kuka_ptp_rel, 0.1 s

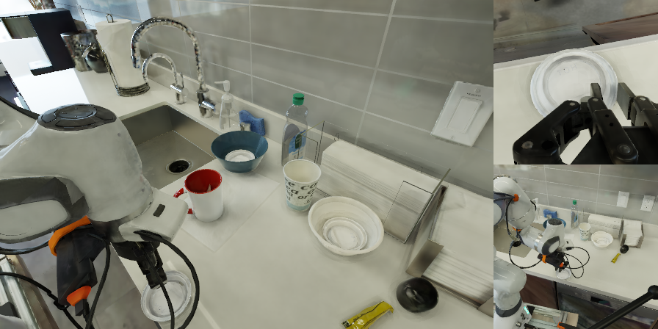R joints -14 -14 -18 -170 -10 156 -6, 284 -155 35, 0 1 -100, 26 97 1, 24. Camera 221 -464 497, 57 54 -62, 66 -75 -4

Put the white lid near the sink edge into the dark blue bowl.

PTP_REL {A1 0.04, A2 0.14, A3 0.01, A4 0.02, A5 0.08, A6 0.11, A7 -0.02}
GRIP(23.9)
